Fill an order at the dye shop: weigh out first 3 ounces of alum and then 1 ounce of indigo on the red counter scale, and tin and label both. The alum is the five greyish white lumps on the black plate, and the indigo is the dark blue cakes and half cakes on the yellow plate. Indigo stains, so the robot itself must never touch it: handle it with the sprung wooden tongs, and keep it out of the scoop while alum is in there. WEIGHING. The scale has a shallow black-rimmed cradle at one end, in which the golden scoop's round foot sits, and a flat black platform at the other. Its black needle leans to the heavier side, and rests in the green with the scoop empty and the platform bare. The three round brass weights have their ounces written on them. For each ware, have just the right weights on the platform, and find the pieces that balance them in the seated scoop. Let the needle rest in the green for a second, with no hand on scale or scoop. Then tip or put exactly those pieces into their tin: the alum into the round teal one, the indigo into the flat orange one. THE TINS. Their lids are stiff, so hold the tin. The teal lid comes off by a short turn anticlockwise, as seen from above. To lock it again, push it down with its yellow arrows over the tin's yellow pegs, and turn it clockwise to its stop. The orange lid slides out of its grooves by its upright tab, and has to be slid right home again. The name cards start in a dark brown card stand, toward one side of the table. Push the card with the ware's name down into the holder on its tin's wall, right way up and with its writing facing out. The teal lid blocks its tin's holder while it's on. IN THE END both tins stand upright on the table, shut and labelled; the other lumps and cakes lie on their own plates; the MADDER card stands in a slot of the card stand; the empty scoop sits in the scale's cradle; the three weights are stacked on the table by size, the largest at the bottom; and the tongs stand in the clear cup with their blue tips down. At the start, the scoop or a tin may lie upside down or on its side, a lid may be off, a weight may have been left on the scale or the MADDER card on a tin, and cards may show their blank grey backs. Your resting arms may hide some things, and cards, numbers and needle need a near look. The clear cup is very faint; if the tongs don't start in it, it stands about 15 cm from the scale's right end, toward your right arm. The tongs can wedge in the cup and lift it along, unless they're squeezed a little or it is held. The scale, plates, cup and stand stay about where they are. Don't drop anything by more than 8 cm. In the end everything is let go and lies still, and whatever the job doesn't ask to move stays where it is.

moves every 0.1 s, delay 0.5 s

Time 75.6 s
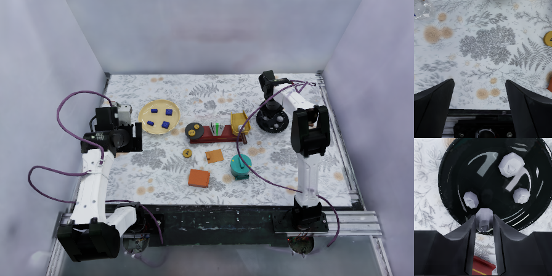C560 R565729412529592526558504419020 L426694356499583557600500502068

R443458480501444498490
R444465481501443498490
R452485481500448498490
R459501481499453498490
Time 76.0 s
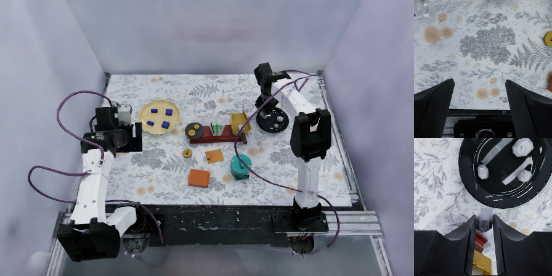C560 R553713409520591535581505442020 L426694356499583556600500502068

R474512486499467499490
R485517492500479500490
R492509498502489501490
R494501502503493502490
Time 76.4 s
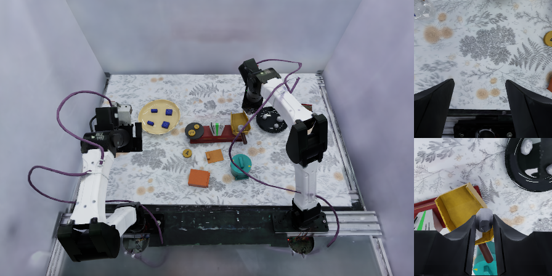C560 R536706402503592538599502489020 L426694356499583556600500502068

R494496503504496502490
R494496501504496502490
R495496501503497502490
R495496500503497502490
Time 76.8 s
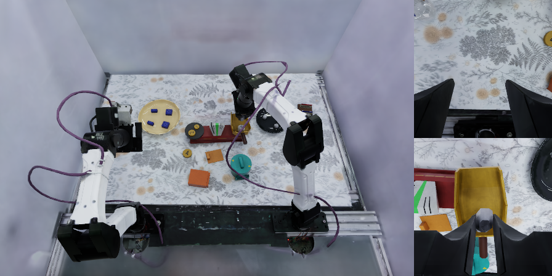C560 R531712398496594533599499514020 L426694356499583556600500502068

R495495499502498502490
R496494499502498502490
R497492499502499502490
R499493500
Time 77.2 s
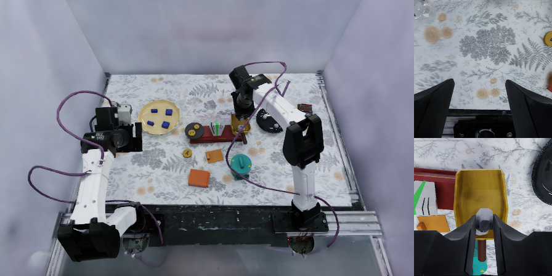C560 R530712399495594535599499516020 L426694356499583556600500502068

R500495500
hold
R501503500
R501503500
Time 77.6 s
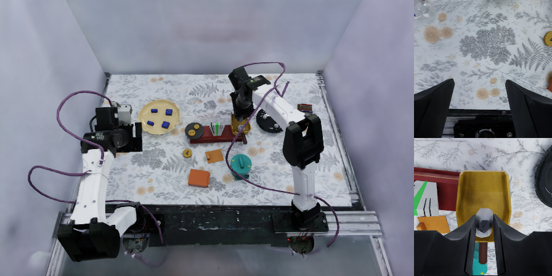C560 R529712399493593535598500518020 L426694356499583556600500502068

R501503500
R501503500
R501503500
R501503500
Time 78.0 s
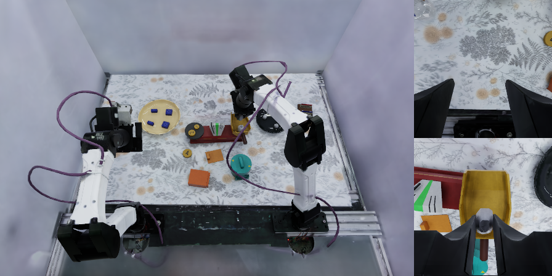C560 R529710399492593537598501518020 L426694356499583556600500502068

R501503500
R501503500
R501503500
R501503500
R501503500
R501503500
R501502500
R501508499
R501512499500500500490
R501519499
R500521501
R498517504
R497514506503500502490
R497509506503500501490
R497504505503500501490
R497501505
R498502504
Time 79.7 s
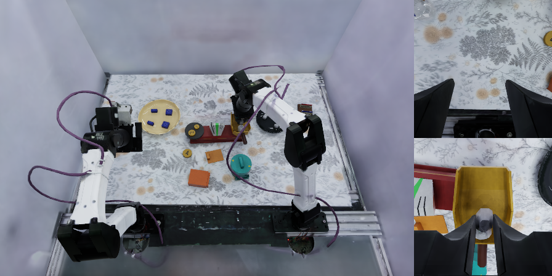C560 R530716397493594534598500518020 L426694356499583556600500502068

R499502503
R499502502
R500501502
R500501501
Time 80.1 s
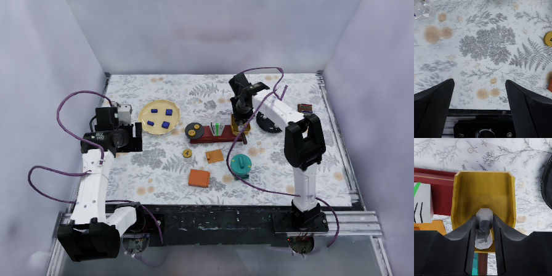C560 R529718398493593536598501518020 L426694356499583556600500502068

R500500501501500500514
R500500500500500500514
R500499500500500500513
hold
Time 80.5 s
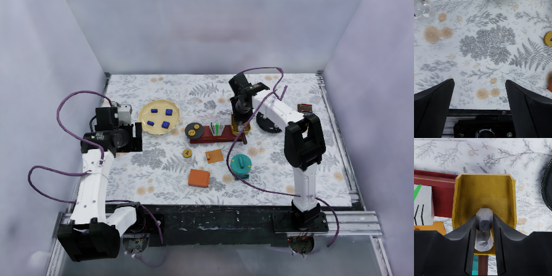C560 R529719398492593536598501518020 L426694356499583556600500502068

hold
hold
hold
hold
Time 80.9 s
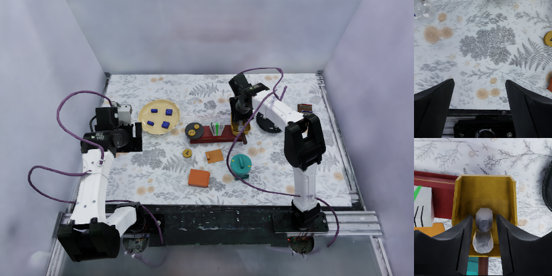C560 R529719398492593537598501518033 L426694356499583556600500502068

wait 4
R498485504502500501500
R497471508504500502500
R499462509504502502500
R503459508504503502500
R523468512501515501500
R541477516498526500500
R558491524497538500500
R568508530497545500500
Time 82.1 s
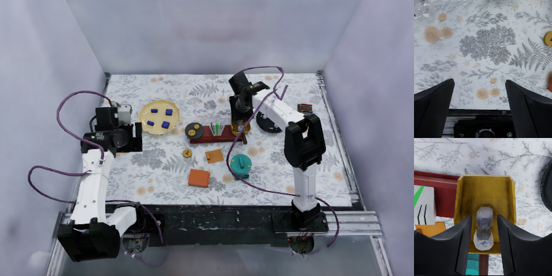C560 R528714400491592539598502518033 L426694356499583556600500502068

R568528528495547500500
R562536526495546501500
R553538526497542501495
R547537525500539501495
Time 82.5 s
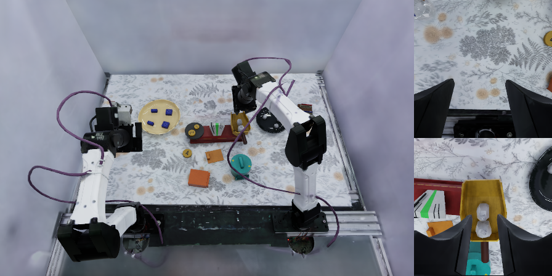C560 R534704406494590543600505504033 L426694356499583556600500502068

R537541515499530500495
R528545508498523499500
R517537505499515499500
R510532501499510499500
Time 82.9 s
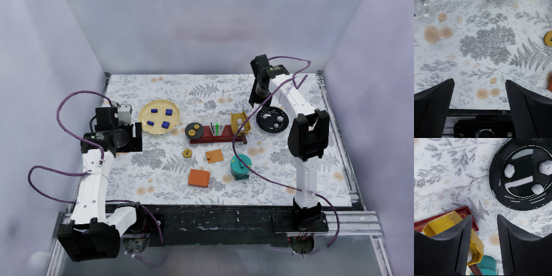C560 R553713415512592537592503462032 L426694356499583556600500502068

R508522501500507499500
R507514502500505498500
R507510502500504498500
R507509501500504498500
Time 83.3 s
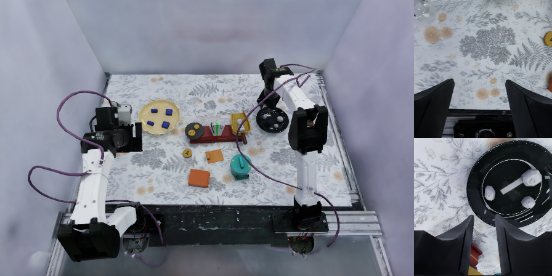C560 R562724418520593531581502441028 L426694356499583556600500502068

R507509500500503498500
R507508500500503498500
R507508499499503498500
R506506499
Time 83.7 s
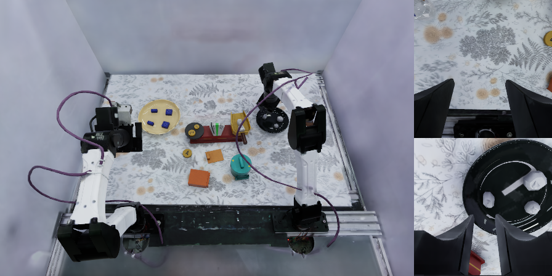C560 R562727418520593530579502439028 L426694356499583556600500502068

R504505499
R502503499
hold
hold
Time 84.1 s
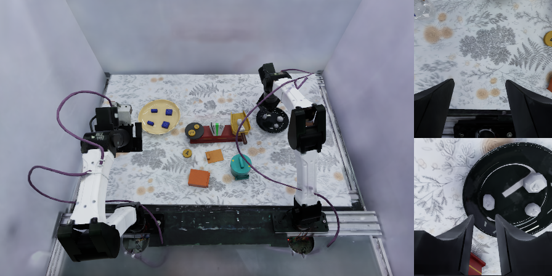C560 R563728418522593530578502438028 L426694356499583556600500502068

hold
hold
hold
hold
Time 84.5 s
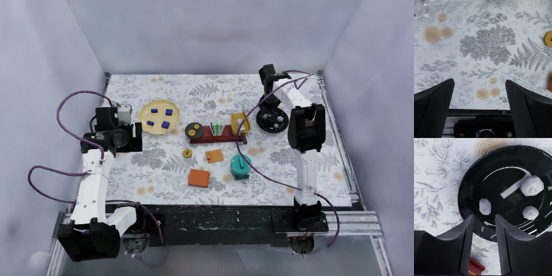C560 R564730418523593529577501436028 L426694356499583556600500502068

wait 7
R500504500500495501500
R500509501500491500500
R500514501500491500500
R499514505502491501500
R498511507503494502500
R497510507502495502500
R498505506502496502500
R498502506502497502500
R499502504501497502500
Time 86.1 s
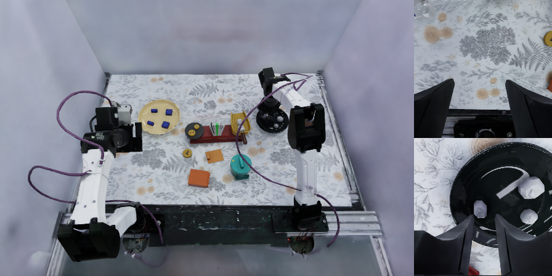C560 R565734417523593528580498440028 L426694356499583556600500502068

R499501503500497502500
R499500503500497502500
R499500503500498502500
R499500503
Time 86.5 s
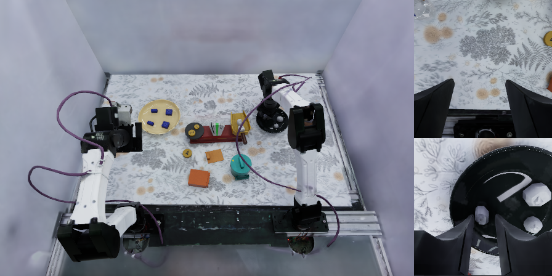C560 R564737418523593530581499441028 L426694356499583556600500502068

R499500503
R498500503501499501472
R498500503501499500472
R499500502501500500482
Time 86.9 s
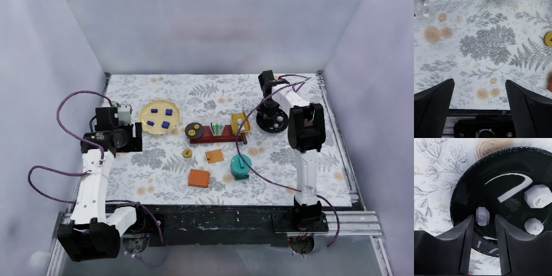C560 R564737418521593530582500442028 L426694356499583556600500502068

R500500501500500500484
R500500501500500500484
R500500501500500500484
hold
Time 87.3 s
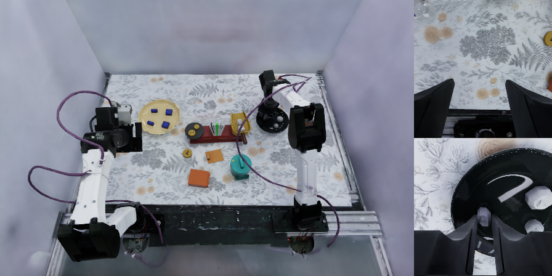C560 R564737418520593531582501443017 L426694356499583556600500502068

hold
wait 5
R499484505502500500490
R498469510505500501490
R498460508505500501490
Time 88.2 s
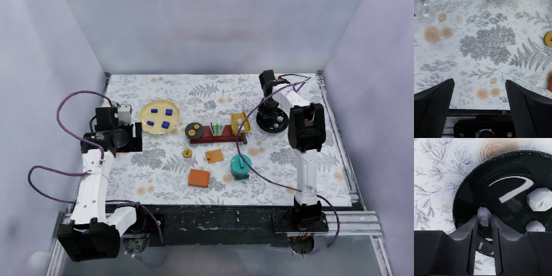C560 R564737419520593531582501443017 L426694356499583556600500502068

R499457503504500500490
R491451493501495500490
R482443487500490499490
R467434482501480499490
R455429477502473499490
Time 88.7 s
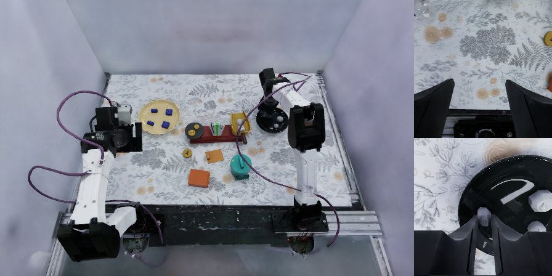C560 R563733422519592534582504444017 L426694356499583556600500502068

R440430471502465499490
R434431470502460500490
R434442469502458500490
R437453468501457499490
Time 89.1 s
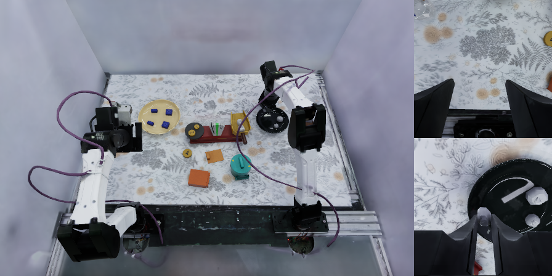C560 R562724422518592535585503447017 L426694356499583556600500502068

R449477467499462498490
R459495469498468498490
R476506477498479499490
R488510485499487499490
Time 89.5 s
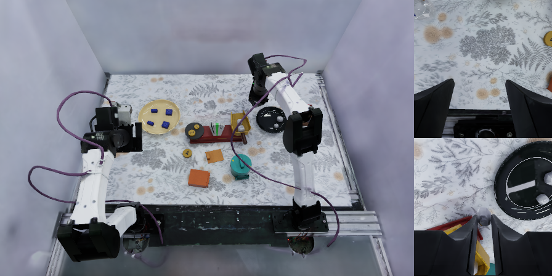C560 R543710417505592540598503480017 L426694356499583556600500502068

R494499494502493501490
R494490498505496502490
R495486499505497503490
R496486497504498502490
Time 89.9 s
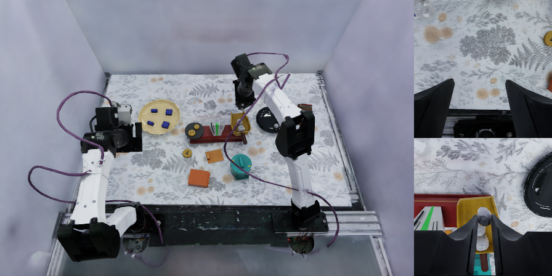C560 R529711408496594535599500512017 L426694356499583556600500502068

R496483496504498502490
R496483496504498502490
R497483496504499502490
R496486497503499502490
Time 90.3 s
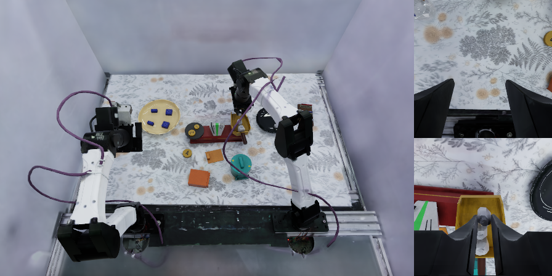C560 R529715407495594533599499516017 L426694356499583556600500502068

R496492499
R497500499
R499505499
R500506500
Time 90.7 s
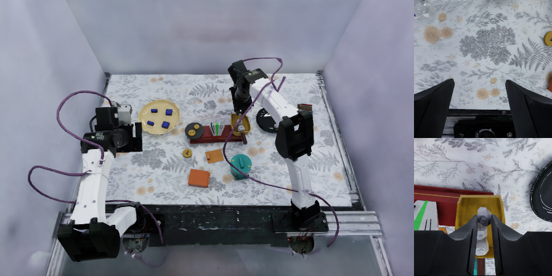C560 R529713407494594534599500517017 L426694356499583556600500502068

R501506500
R501506500
R501505500
R501505500
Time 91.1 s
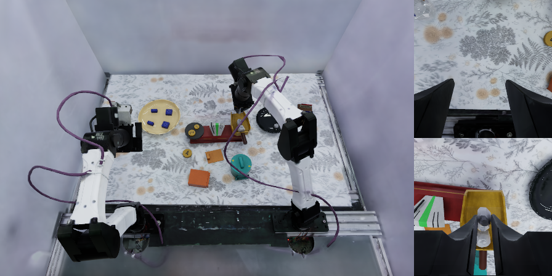C560 R528709406492592537598501518017 L426694356499583556600500502068

R501505500
R501505500
R501505500
R501505500
R501504500
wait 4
R500505500
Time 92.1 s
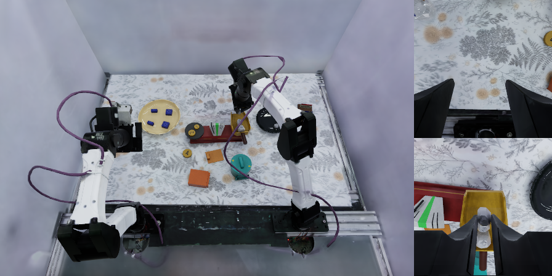C560 R528710406492593536598501518017 L426694356499583556600500502068

R500510500
R499517501
R499522502499500500490
R498520504
R497519505
R498518504
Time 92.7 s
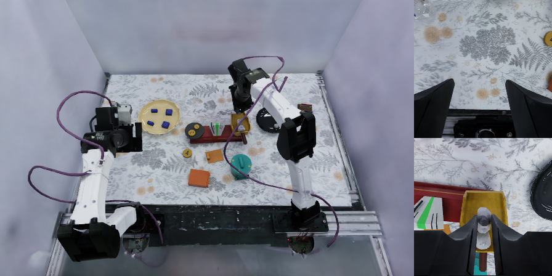C560 R528711406493593536598501518017 L426694356499583556600500502068

R498515504
R498510504
R498506504
R499505503
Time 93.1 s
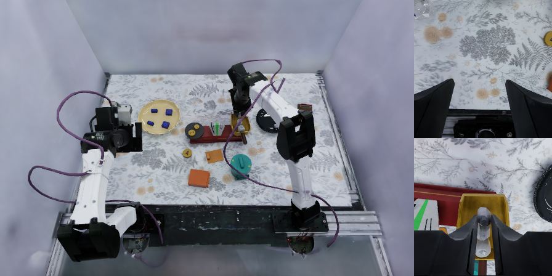C560 R528717406493594534598500518017 L426694356499583556600500502068

R499504502
R499504502
R499503502
R499502501
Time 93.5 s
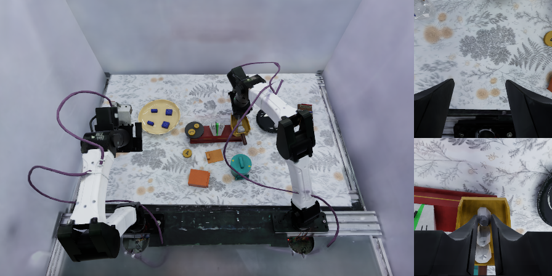C560 R528720406493594534598501518017 L426694356499583556600500502068

R500503501
R500502500500500500514
R500501500500500500511
R500500500500500500510
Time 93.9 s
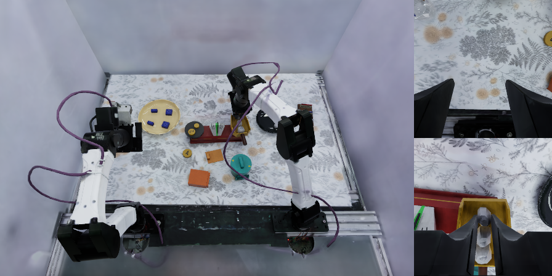C560 R528720406493594535598501518017 L426694356499583556600500502068

hold
hold
hold
hold
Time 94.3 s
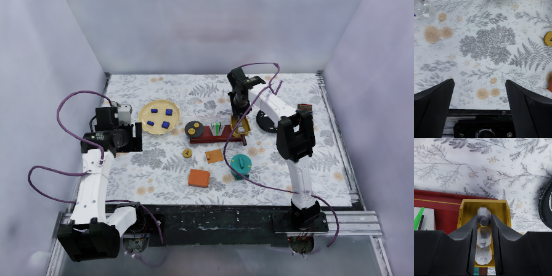C560 R528721407493593535598501518027 L426694356499583556600500502068

hold
hold
hold
R500490502501500500500
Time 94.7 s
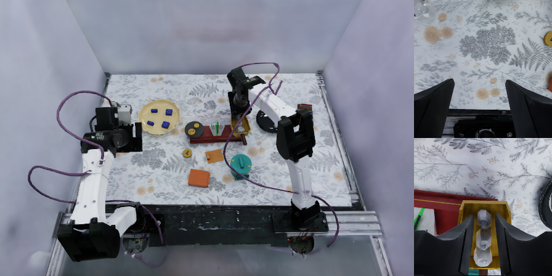C560 R528721407493593535598501518027 L426694356499583556600500502068

R499479504502500501500
R499470504
R499462504
R500460502
R502463498
R504474494498500499500
R505482491496500498500
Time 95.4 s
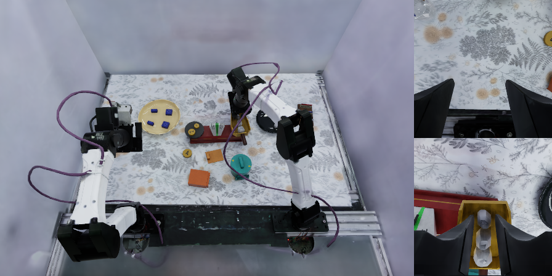C560 R527719407492593535598501518027 L426694356499583556600500502068

R505490491496500498500
R503493494497500498500
R502493496
R501492499
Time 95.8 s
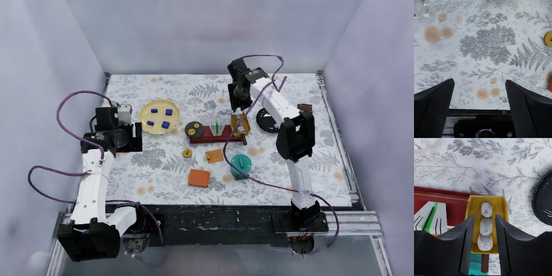C560 R526708409491592539598502518027 L426694356499583556600500502068

R501491500
R500490501
R500492501
R500495500
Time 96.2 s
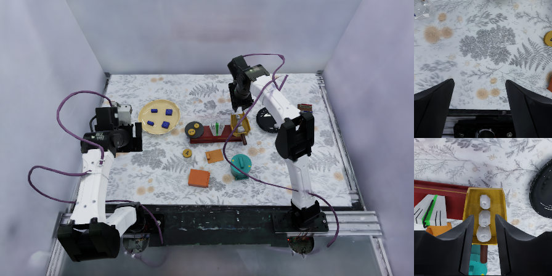C560 R528708407493594535598501518027 L426694356499583556600500502068

hold
hold
hold
hold
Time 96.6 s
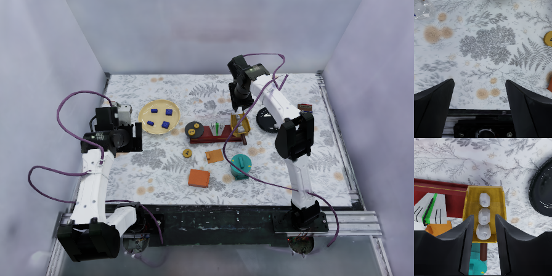C560 R527706407492593535598501518027 L426694356499583556600500502068

hold
hold
hold
hold
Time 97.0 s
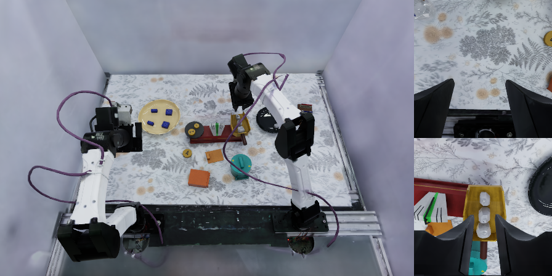C560 R528706406493593535598501518027 L426694356499583556600500502068

hold
hold
hold
hold
